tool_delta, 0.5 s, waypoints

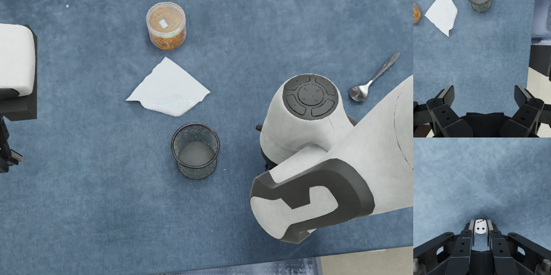R 129 843 236, 0 100 0, -35 0 -94, 15. L -247 541 207, 0 100 5, 10 5 -99, 85. Camera 869, 0 94 33, 100 0 0

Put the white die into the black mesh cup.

R455510410500500500485
